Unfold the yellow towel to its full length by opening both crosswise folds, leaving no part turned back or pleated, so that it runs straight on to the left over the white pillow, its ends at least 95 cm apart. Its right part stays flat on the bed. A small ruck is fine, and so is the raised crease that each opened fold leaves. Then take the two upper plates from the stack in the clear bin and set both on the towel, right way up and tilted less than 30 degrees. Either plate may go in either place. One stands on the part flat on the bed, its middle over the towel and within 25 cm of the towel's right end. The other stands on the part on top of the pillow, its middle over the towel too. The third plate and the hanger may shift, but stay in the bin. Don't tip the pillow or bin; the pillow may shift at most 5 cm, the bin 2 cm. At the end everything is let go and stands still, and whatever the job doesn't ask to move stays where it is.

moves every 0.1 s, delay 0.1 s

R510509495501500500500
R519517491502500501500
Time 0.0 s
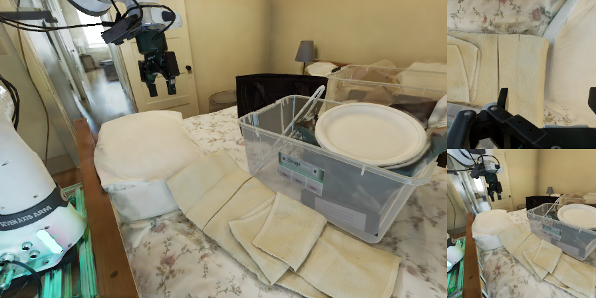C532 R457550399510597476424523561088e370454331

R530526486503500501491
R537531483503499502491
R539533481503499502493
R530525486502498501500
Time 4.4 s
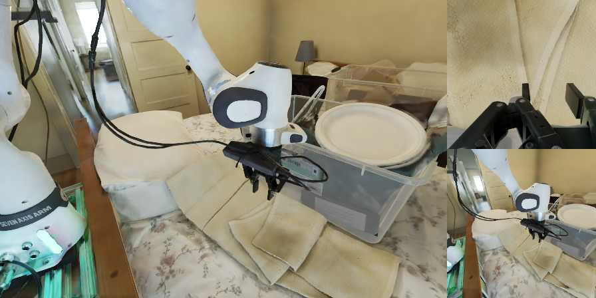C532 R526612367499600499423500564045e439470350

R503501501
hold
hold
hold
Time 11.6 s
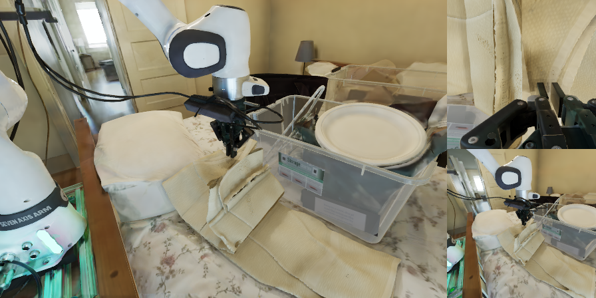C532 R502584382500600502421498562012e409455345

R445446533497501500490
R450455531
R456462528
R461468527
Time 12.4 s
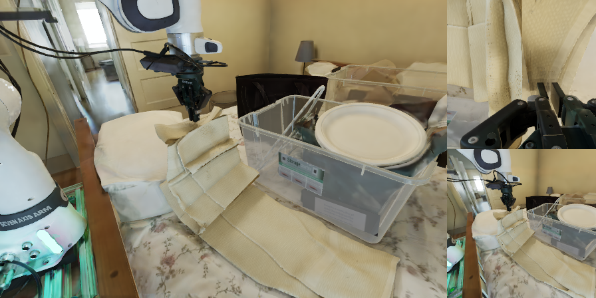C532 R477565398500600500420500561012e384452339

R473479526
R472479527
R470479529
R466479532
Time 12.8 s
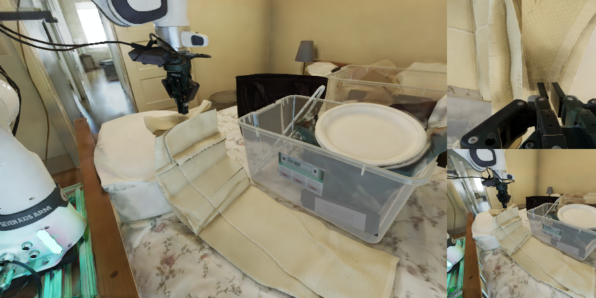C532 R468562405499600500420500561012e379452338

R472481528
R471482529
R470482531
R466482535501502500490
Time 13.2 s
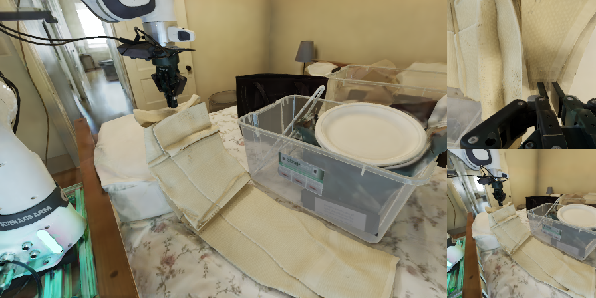C532 R458559412500600499421500561012e375453336

R472483530
R471484531
R469485533
R465486537
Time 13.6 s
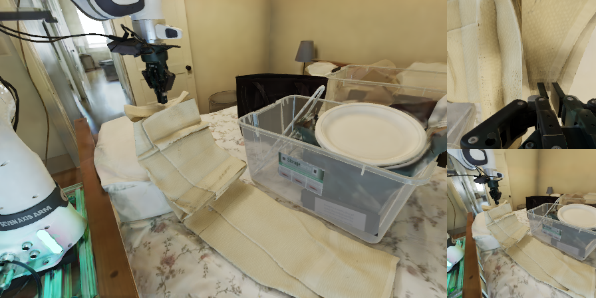C532 R449558419499600500421500561012e372454335

R471486533
R470486535
R469487537
R465488541501501500490
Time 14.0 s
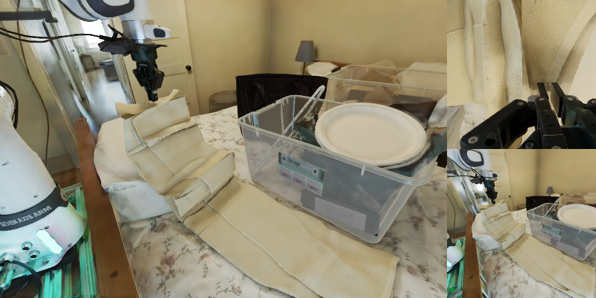C532 R440558425500600499420500561012e371454335

R471488537
R470491539
R469493542
R465495547
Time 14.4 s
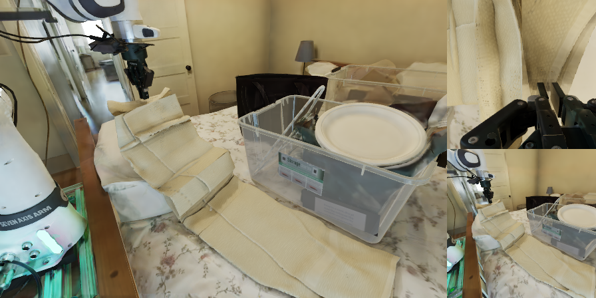C532 R430558432501600499420502560012e370454335

R471494543
R470496545
R469498547
R464500550502501502490
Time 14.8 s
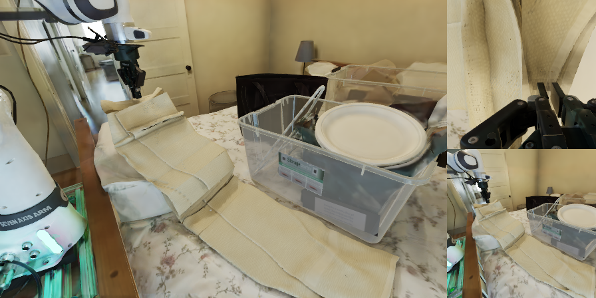C532 R422560438501600498420502560012e371454337

R470499546502501502490
R469500547502501502490
R468502548502501501490
R465505551
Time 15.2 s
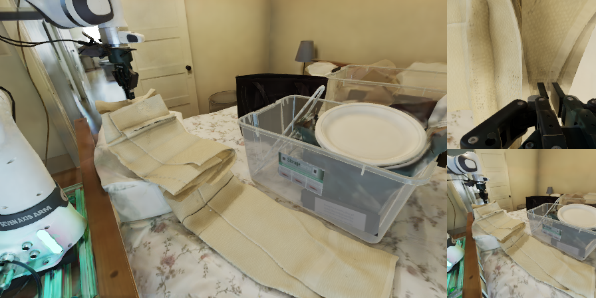C532 R413562444501600498420502560012e373453341

R471502546
R471505546503501500490
R470507547503501501490
R467510550503501501490
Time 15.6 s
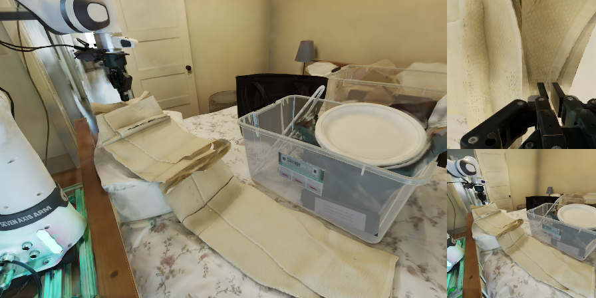C532 R404567452501600497420502560012e378453347

R472506546503501501490
R471508548503501501490
R470511549503501501490
R466514552503501501490
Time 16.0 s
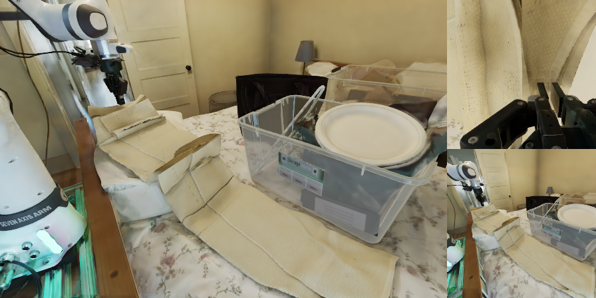C532 R396572458501600497420503560012e383454353

R471511548504501501490
R470513549504501502490
R469515550504501502490
R467519552504501502490
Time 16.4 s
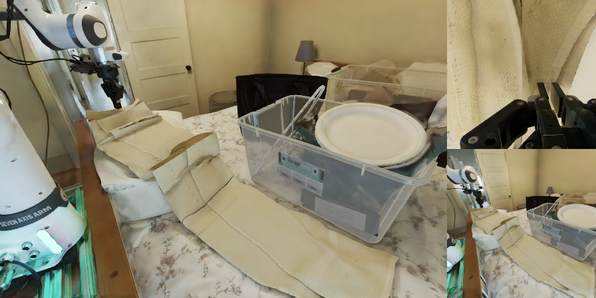C532 R388578464502600496420503560012e390456362

R471515548504501502490
R472519547504501502490
R475521545504502502490
R476523544504502502490
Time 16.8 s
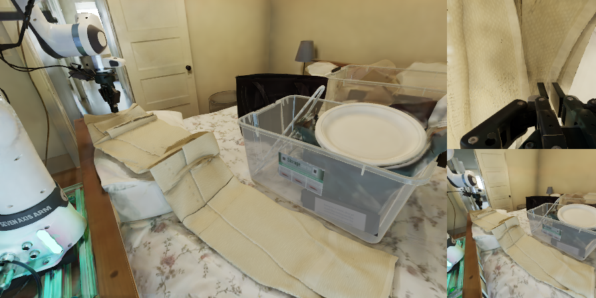C532 R381585470501600497420503559012e396459371

R478522543504502502490
R483515539503502501490
R486512536503502501490
R488509534504502501490
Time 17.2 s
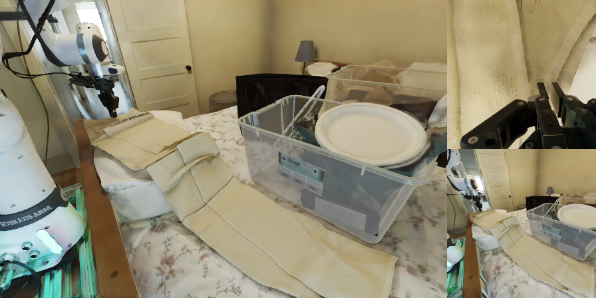C532 R375592475500600497420502559012e399463378

R489509533504502500490
R490508531504501500490
R490507530503501500490
R491507530504501500490
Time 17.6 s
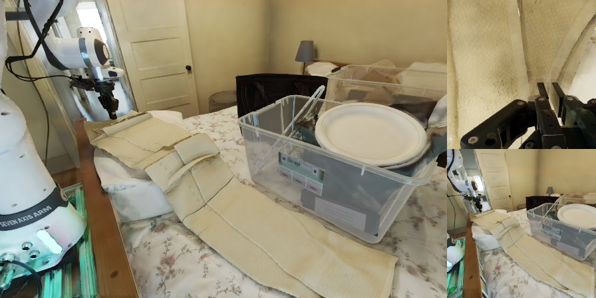C532 R373595477500600497420502560012e400466382

R491506529504501500490
R492507529504501500490
R493505528503501500490
R494503527503501500490
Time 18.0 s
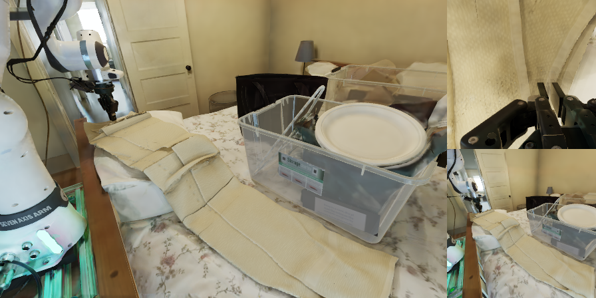C532 R372597479500600497420502560012e400467384

R495501525504501500490
R497501524503501500490
R497500523503501500490
R497500521503501500490
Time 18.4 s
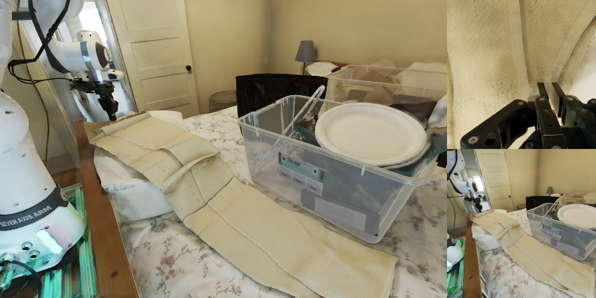C532 R371598480500600497420502560012e400469386

R497499518503501500490
R497497514
R497497508
R498497504
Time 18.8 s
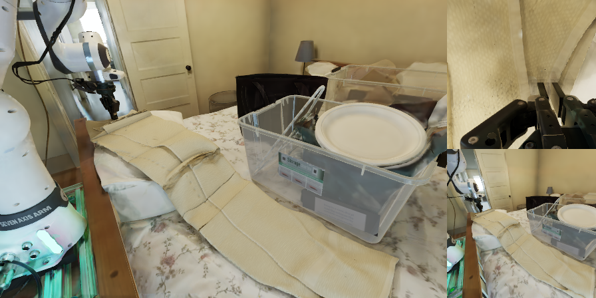C532 R371598484500600499421501561012e400470388

R499498501
hold
hold
R500499498
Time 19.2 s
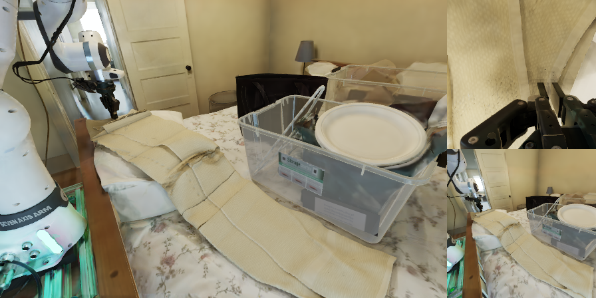C532 R370598486500600500421500561012e400471388

R500500498
R500500498
R500500498
R500500498
R500500498
R500500497
R500500497
R501500497
R501499497
R501499497
R501499497
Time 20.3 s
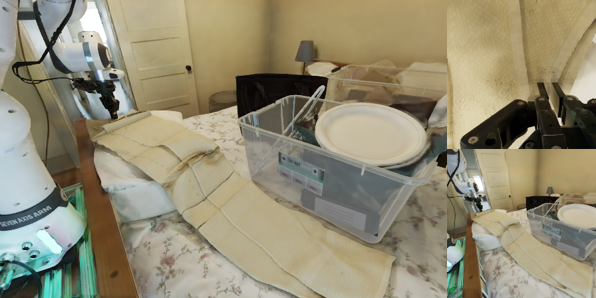C532 R370598486500600500420500561012e400471388

R501499498
R501499498
R501499498
R501500498
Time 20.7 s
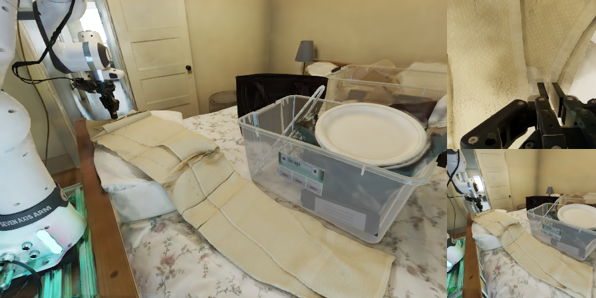C532 R370598486500600500420500561012e400470388

R501500498
R501500498
R501500498499500500526
R501500498499500500526
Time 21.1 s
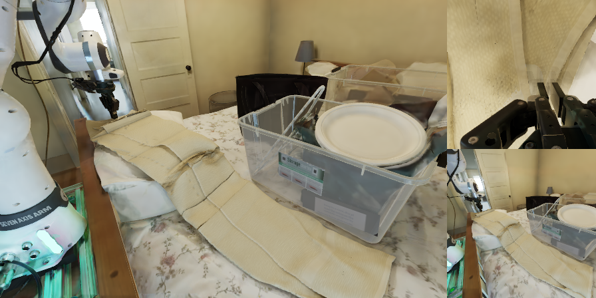C532 R370598486500600501420500561012e400470388

R501500498499500500525
R501500498499500500517
R501500498499500500508
hold
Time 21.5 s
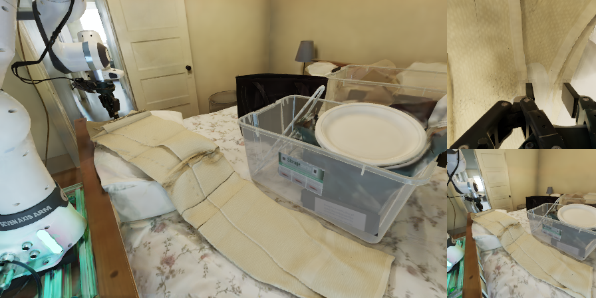C532 R370598485500600501420500560037e400470388

hold
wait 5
R500484499
R500469500
R515456493
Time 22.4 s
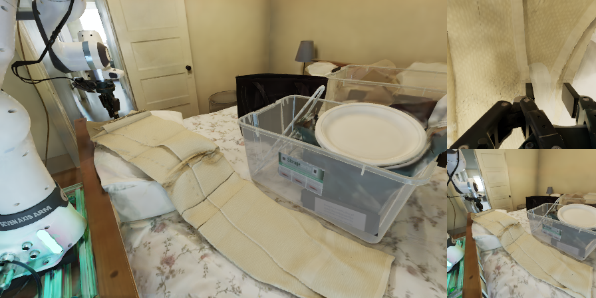C532 R370596485500600500421500561037e400469387

R530448486501498500500
R541457480502498499500
R546469475502497498500
R544480472502497498500
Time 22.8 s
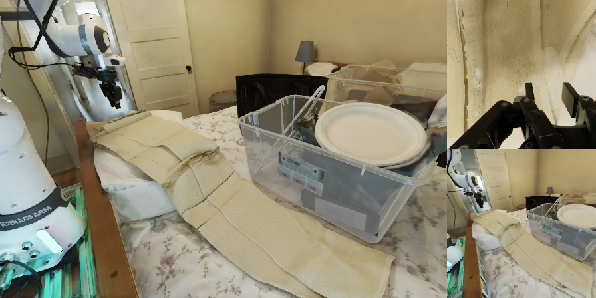C532 R378583482500600500420500560037e399463378

R531489478501497498500
R530489480502498498500
R531488482503497499500
R535486481503497499500
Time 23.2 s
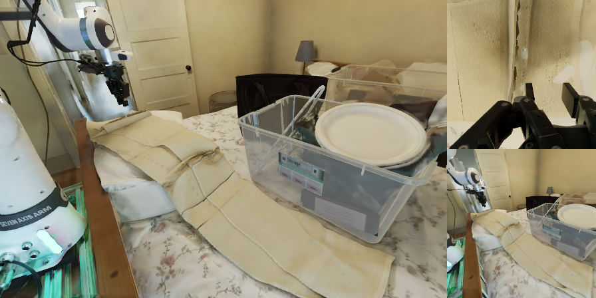C532 R390579475502600500419501559037e396459369

R529487486504498499500
R531487486504498498500
R533486486504497498500
R537485485504497498500
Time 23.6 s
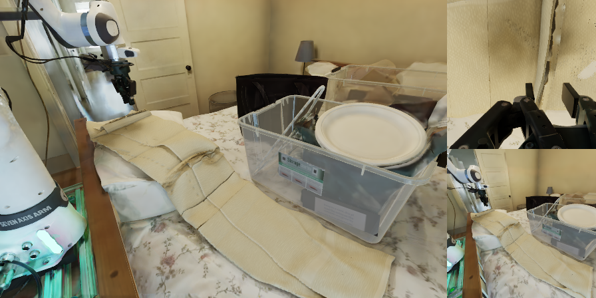C532 R400576469502600500418502558037e393456363

R532487489504498498500
R534487488504498498500
R535486487504497498500
R539485484504497498500
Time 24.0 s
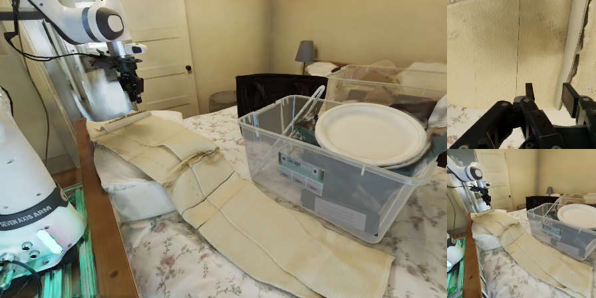C532 R410572464503600501418502557037e390454357

R532487488504498499500
R533486487504498498500
R534486487504497498500
R539485485504497498500
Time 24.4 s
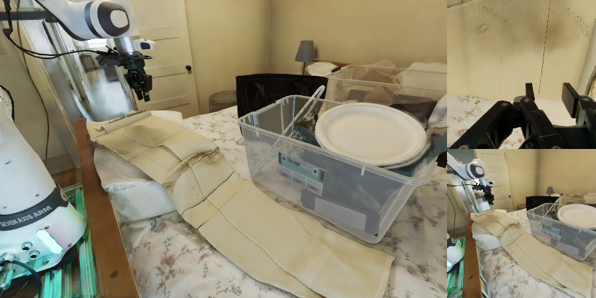C532 R421569459504600503417502556037e387453353

R532487488503497498500
R534487487503497498500
R535487486503497498500
R539486484503497498500
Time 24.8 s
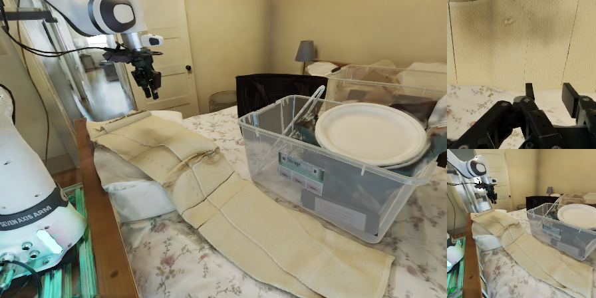C532 R431565454506600505416502554037e385453349

R532488487502498499500
R533488486502498499500
R534488485502497499500
R539487483502497499500
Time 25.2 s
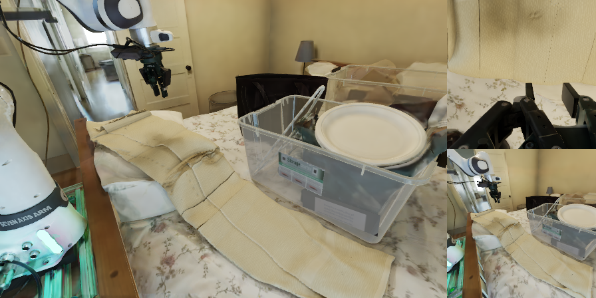C532 R442562449507600507415502553037e384453347

R532489486502497499500
R533490486502497499500
R534490485502497499500
R539489483502497499500
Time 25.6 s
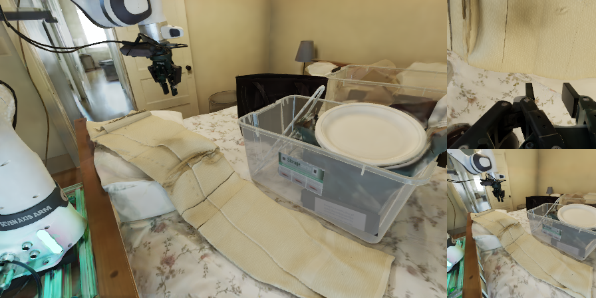C532 R452559444508599508414502552037e384452346

R533491487
R535491487
R537490487501497499500
R542489486502497499500
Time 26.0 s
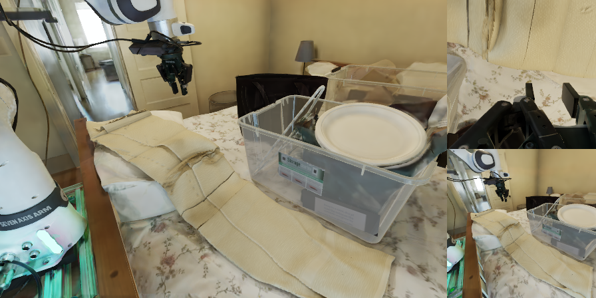C532 R462557437508599510414502551037e385452345

R536490490501497499500
R538490490501497499500
R540491490501497499500
R545491488501497499500
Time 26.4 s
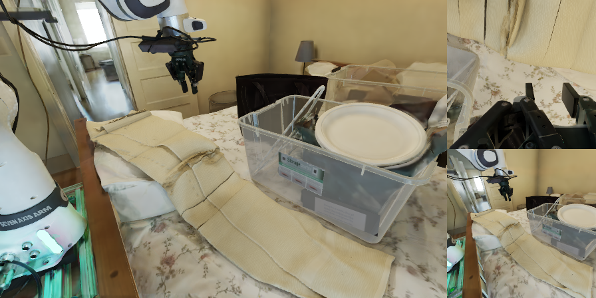C532 R472555432510599511413503549037e386452344

R539494491501497499500
R542496491501497499500
R544497490500497499500
R549496489501496499500
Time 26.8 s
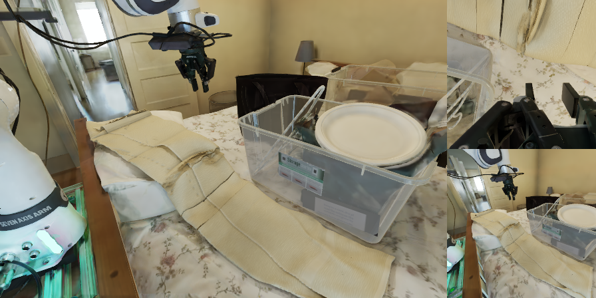C532 R482552426511599513412503548037e388452344

R543497492500497499500
R545498491500497499500
R547498490500497499500
R551498488500496499500
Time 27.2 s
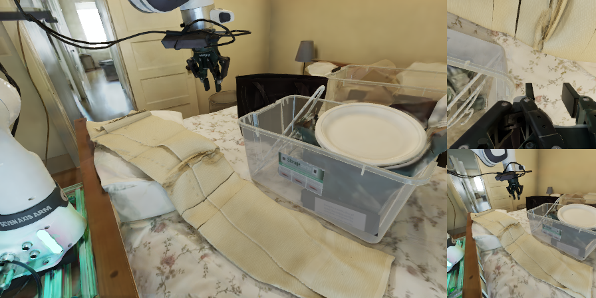C532 R492551421512598514412504547037e392452344

R545499490500497499500
R546500489
R547500489500497500500
R552500487500496499500
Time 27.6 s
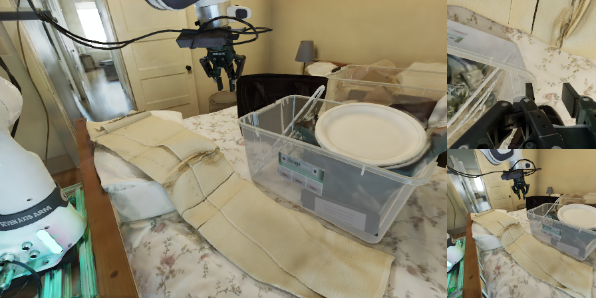C532 R503549416513598515411505545037e397453345

R545501490500497500500
R546502489501497500500
R548502489501497500500
R552501487501497500500
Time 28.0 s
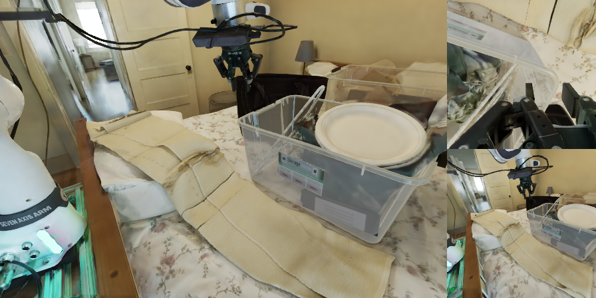C532 R514548410514598516410505544037e403454346

R545502490
R547502490501497500500
R548503490501497499500
R553502487501497499500
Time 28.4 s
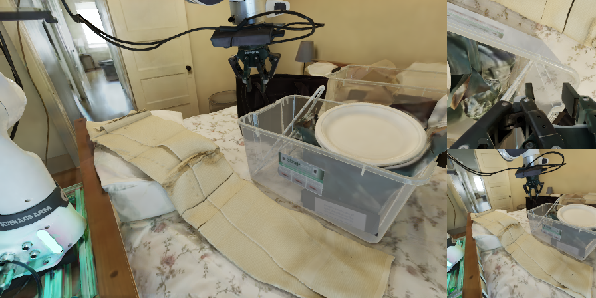C532 R525547405514597518410506542037e409455347

R545503490
R547503488501497500500
R549504488501497500500
R554503485501497500500
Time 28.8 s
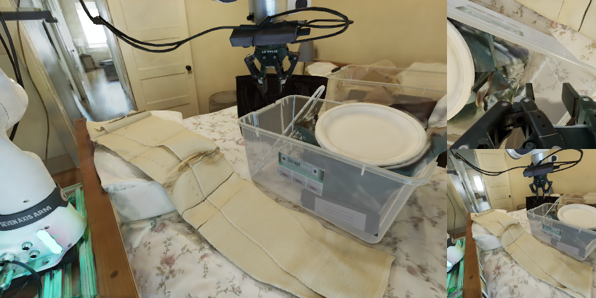C532 R535546400515597519409506541037e415457347

R547504489
R549505488501497500500
R548506489
R547505489501497499500
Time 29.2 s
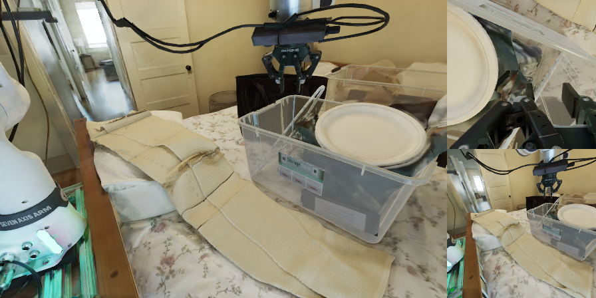C532 R546545395515597520408506540037e422460348

R544506490
R537507493
R532507495
R529507497
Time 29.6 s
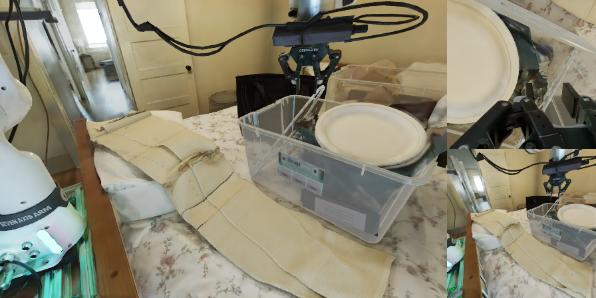C532 R554545391516596522408507539037e429463348

R526506497
R524507497500498500500
R523507497
R522508497
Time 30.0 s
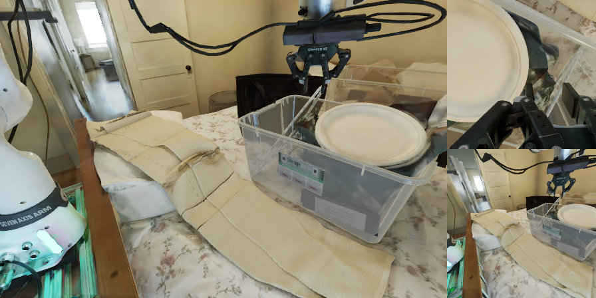C532 R558544390516596522408507538037e432465348

R522508497
R521508497
R518509498
R516509499
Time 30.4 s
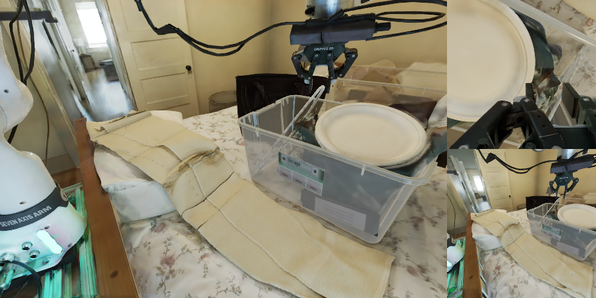C532 R561544388516596522408507538037e434466348

R514509500
R512509501
R512509501
R511509501
